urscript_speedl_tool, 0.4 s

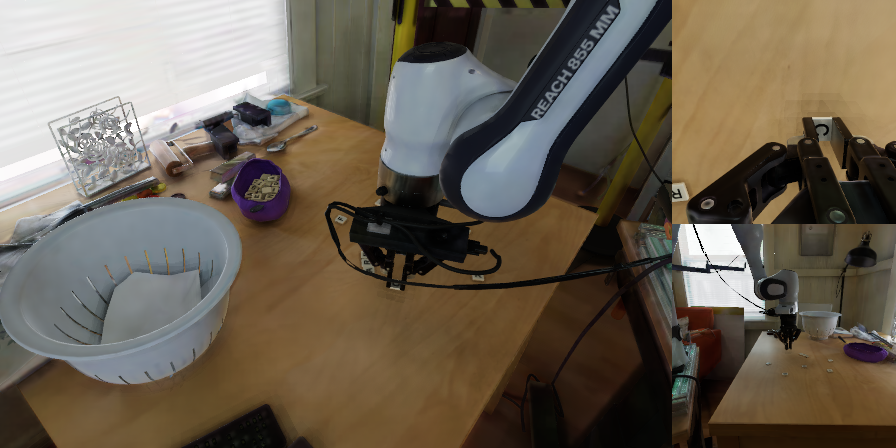R 100 486 455, 0 100 -1, -97 0 24, 17. Camera 521, 1 64 77, 100 -1 0

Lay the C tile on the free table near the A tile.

speedl(in_tool([0.006, -0.002, 0.023, 0.00, 0.00, 0.00]), a=5)
rq_move(237)
